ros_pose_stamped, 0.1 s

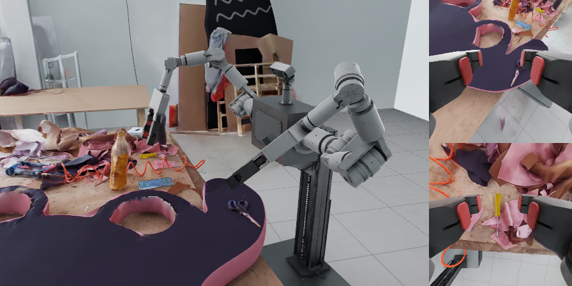R 619 -565 110, 35 0 -94, 1 -100 0, 106. L 521 451 306, 38 -59 -71, -84 -54 0, 106. Base. Head 0 36. Camera 1028 1465 831, -35 -87 -34, -93 38 0
right_pose: {position: {x: 0.6187, y: -0.5647, z: 0.1103}, orientation: {x: 0.984, y: 0.005, z: 0.178, w: 0.002}}
right_gripper: {position: 0.1060}
left_pose: {position: {x: 0.5208, y: 0.4514, z: 0.3063}, orientation: {x: 0.812, y: -0.443, z: 0.335, w: 0.182}}
left_gripper: {position: 0.1060}
base: {forward: 0.0000, left: 0.0000, turn_left: 0.000}
head: {pan: 0.000, tilt: 0.620}

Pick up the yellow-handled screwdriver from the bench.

right_pose: {position: {x: 0.6287, y: -0.5559, z: 0.0914}, orientation: {x: 0.986, y: -0.002, z: 0.169, w: 0.002}}
base: {forward: 0.0000, left: 0.0000, turn_left: -0.001}
head: {pan: 0.000, tilt: 0.618}
